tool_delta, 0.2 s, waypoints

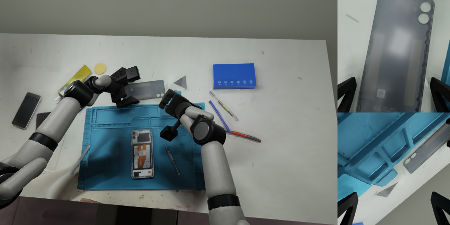R -40 701 265, -31 74 60, -76 -57 31, 90. L -203 746 332, 51 85 14, 26 0 -97, 89. Camera 760, -9 95 31, 100 9 0

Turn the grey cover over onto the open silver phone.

R500500500500500500499 L500500500500500500501
